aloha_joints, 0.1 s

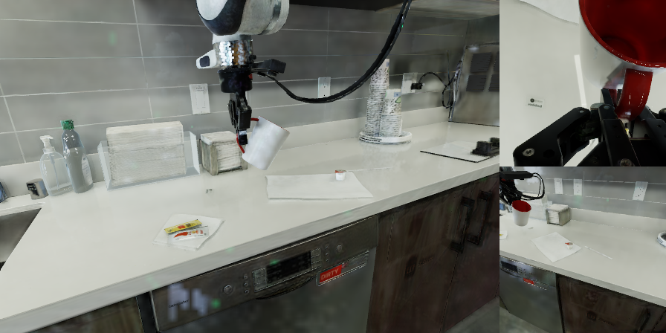R joints -1 20 20 -93 -12 114 -61, 640 168 180, 2 -6 -100, -99 12 -3, 12. Camera 42 398 314, 88 -36 -31, -40 -92 -5
[-0.019, 0.351, 0.345, -1.630, -0.203, 1.988, -1.069, 0.14]

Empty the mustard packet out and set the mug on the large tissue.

[0.049, 0.443, 0.253, -1.563, -0.482, 1.854, -1.038, 0.00]
